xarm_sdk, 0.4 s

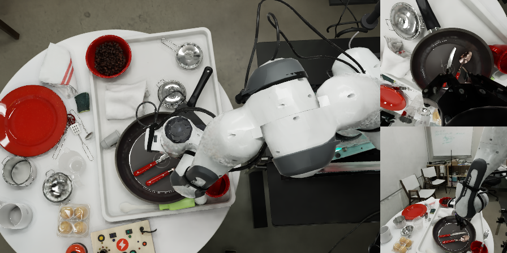R 480 13 100, 7 -1 -100, -61 79 -6, 36. Camera 444 244 1497, -2 -22 -98, -100 8 0
arm.set_servo_cartesian([479.9, 13.3, 100.0, -176.8, 2.8, -142.2])
arm.set_gripper_position(342)

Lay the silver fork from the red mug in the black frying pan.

arm.set_servo_cartesian([406.2, 52.3, 164.1, -176.6, -13.5, -129.5])
arm.set_gripper_position(437)
